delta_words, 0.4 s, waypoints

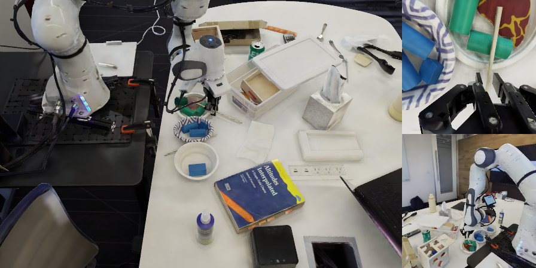R 54 1044 883, 6 100 1, 38 -3 93, 24. Camera 1076, 0 81 59, 100 0 0

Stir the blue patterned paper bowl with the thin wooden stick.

R right 3 down 2 away 2 tipright 1 close 1
